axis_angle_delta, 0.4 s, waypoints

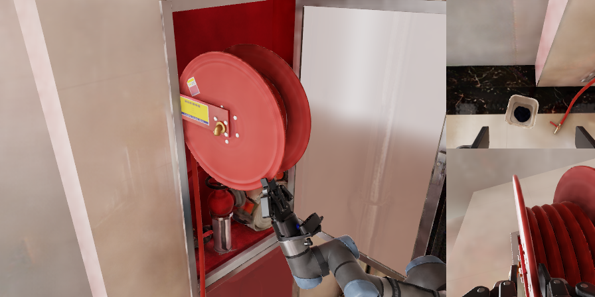R 345 -180 1519, 49 5 87, 23 -97 -7, 26. L 366 344 1039, 45 -1 -89, -2 -100 0, 87. Camera -286 477 2069, 70 -56 -44, -64 -77 -4

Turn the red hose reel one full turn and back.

right position: -2.4 -0.3 4.1; rotation: -0.19 0.98 0.00 1.9; gripper: 0.8
left gripper: 8.7
